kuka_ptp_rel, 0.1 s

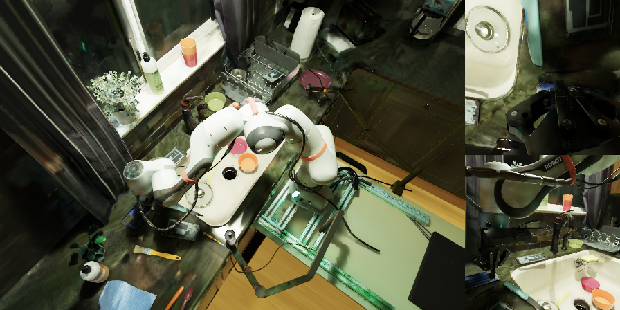R joints 34 40 18 -89 -15 130 41, 538 -479 44, 4 -4 -100, 97 26 3, 3. Camera 652 64 1182, -41 -32 -85, -62 79 0

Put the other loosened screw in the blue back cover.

PTP_REL {A1 -0.15, A2 0.68, A3 -0.23, A4 1.12, A5 0.15, A6 -0.11, A7 0.39}
GRIP(0.0)
